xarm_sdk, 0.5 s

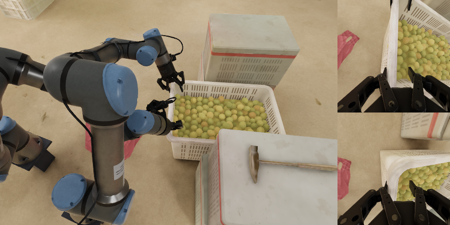R 634 -232 281, -4 -48 -88, 52 -76 40, 56. L 439 -341 285, 55 -7 -83, 51 -76 41, 56. Camera 42 -585 1073, 48 32 -82, 56 -83 0
right.set_servo_cartesian([634.1, -232.0, 280.5, 155.6, 16.0, 27.2])
right.set_gripper_position(546)
left.set_servo_cartesian([439.4, -340.9, 284.7, 154.0, -22.3, 44.4])
left.set_gripper_position(544)

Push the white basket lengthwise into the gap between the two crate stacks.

right.set_servo_cartesian([636.4, -236.9, 283.2, 155.4, 16.1, 27.1])
right.set_gripper_position(547)
left.set_servo_cartesian([441.0, -344.7, 288.0, 154.2, -22.3, 44.3])
left.set_gripper_position(545)
